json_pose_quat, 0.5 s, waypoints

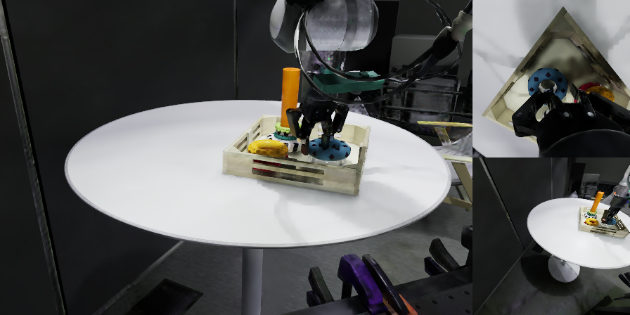R 582 -54 47, -1 0 -100, -5 100 0, 46. Camera -159 380 366, 88 -30 -38, -32 -95 1
{"arm": {"position": [0.582, -0.054, 0.047], "rotation": [0.003, 0.023, -1.000, 0.001], "gripper": 0.046}}

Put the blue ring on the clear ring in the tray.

{"arm": {"position": [0.582, -0.056, 0.082], "rotation": [0.004, 0.022, -1.000, 0.001]}}
